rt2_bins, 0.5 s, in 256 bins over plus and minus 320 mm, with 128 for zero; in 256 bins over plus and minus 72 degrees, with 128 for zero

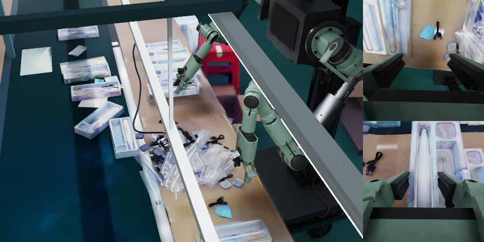R 490 -351 82, 56 -7 -82, -13 -99 0, 50. L 501 446 200, 1 -1 -100, 1 -100 1, 75. Base. Head -15 54. Camera 1108 1512 1363, -26 -75 -61, -94 33 0

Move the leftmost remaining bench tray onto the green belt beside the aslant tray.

0 169 104 128 128 129 129 224 128 128 128 128 128 128 0 128 128 128 128 128
